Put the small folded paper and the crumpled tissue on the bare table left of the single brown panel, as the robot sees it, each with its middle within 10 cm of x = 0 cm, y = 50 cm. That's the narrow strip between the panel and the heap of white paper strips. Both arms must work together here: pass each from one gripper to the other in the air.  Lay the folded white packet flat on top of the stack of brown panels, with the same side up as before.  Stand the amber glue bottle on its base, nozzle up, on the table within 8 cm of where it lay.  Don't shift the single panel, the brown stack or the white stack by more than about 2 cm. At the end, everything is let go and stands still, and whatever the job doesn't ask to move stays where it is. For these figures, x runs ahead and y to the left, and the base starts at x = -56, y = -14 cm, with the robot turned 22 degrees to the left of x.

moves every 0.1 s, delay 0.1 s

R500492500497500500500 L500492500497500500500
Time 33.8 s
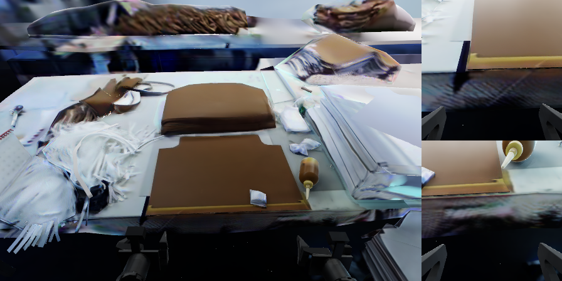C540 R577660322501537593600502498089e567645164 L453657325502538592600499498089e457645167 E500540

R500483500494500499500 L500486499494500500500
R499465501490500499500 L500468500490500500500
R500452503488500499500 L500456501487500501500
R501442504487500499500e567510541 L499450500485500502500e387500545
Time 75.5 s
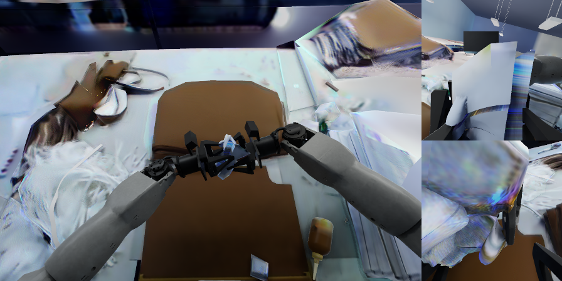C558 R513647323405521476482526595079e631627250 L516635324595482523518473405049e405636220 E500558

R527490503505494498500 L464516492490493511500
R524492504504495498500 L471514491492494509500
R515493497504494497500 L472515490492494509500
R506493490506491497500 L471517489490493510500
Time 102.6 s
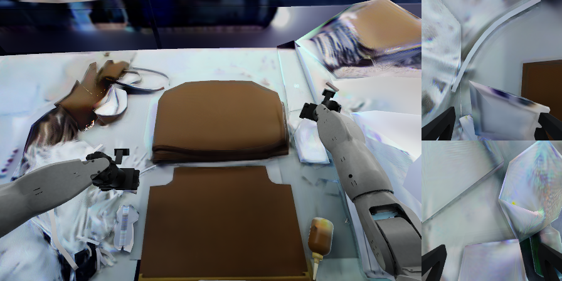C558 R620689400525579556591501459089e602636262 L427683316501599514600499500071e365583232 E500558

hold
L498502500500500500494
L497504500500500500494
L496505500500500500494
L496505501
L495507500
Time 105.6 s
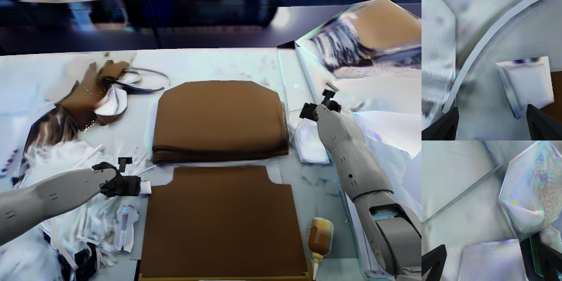C558 R620689400525579556591501459089e603636262 L425698316501599514600499501065e368587236 E500558

L502506501
L502507500
L502508500
L501507501
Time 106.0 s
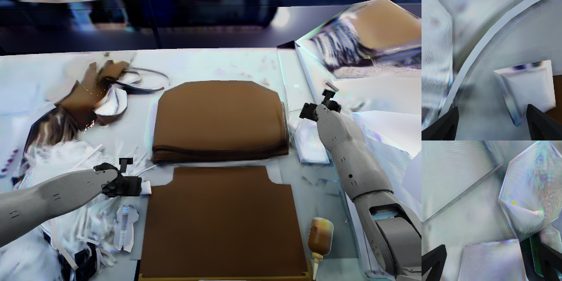C558 R620689400525579556591501459089e603636262 L425700316501599514600499501064e368588236 E500558

L502506501
L502507501
L501506500
L501507500
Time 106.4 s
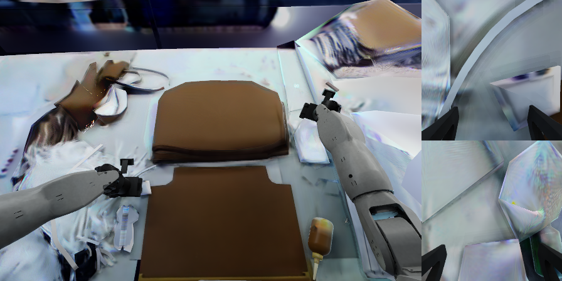C558 R620689400525579556591501459089e603636262 L425703316501599514600498501064e369589237 E500558

L502508500
L501507500
L500500500
hold
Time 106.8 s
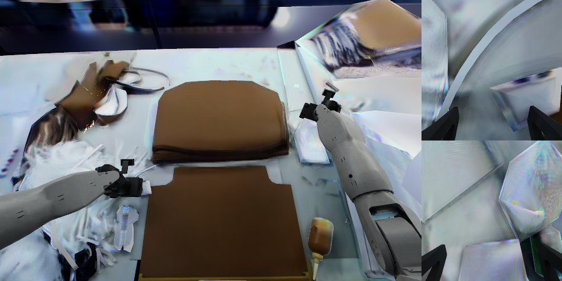C558 R620689400525579556591501459089e603636262 L426703316502599514600498501064e369590237 E500558

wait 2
L500499500
L500498500
L501498500500500500506
L503498500500500500506
L504498500500500500510
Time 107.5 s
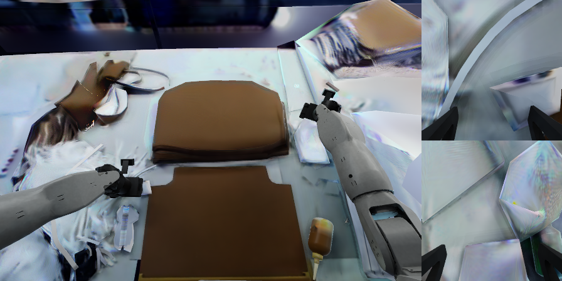C558 R620689400525579556591501459089e603636262 L425703317501599515600499501068e369590237 E500558

L505499500500500499508
L506499501500500499511
L507499501500500499508
L507499501500500499505
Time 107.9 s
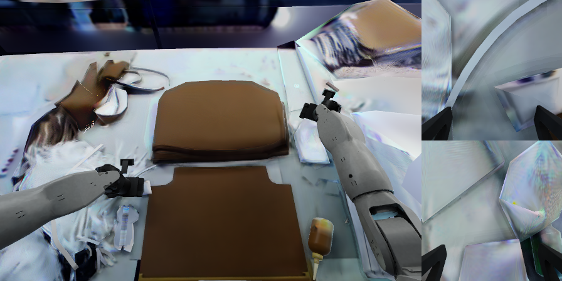C558 R620689400525579556591501459089e603636262 L426703317501599514600499501080e369590237 E500558

L505498501
L503498501
L503498501
L502498501
L502498501
L502498501
L502499500
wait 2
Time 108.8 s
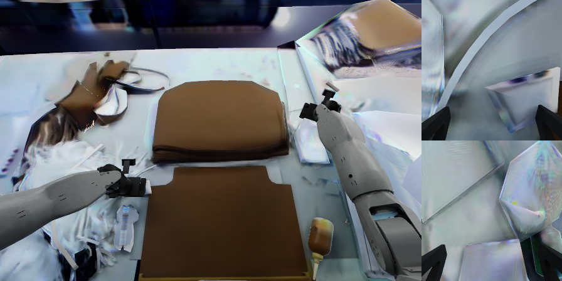C558 R620689400525579556591501459089e603636262 L427703316501599514600499501080e369590237 E500558

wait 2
L500494500
L500488500
L499483500
L496482502
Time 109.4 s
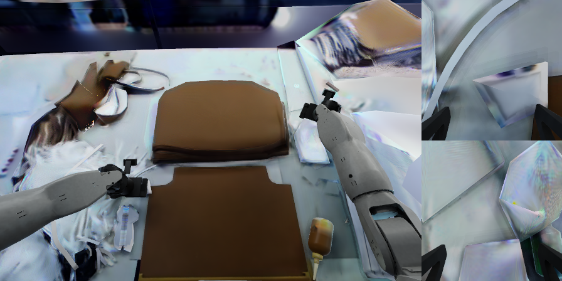C558 R620689400525579556591501459089e603636262 L429700316503599514600497501080e369589237 E500558

L499482502
L506483502
L508488501
L506492501
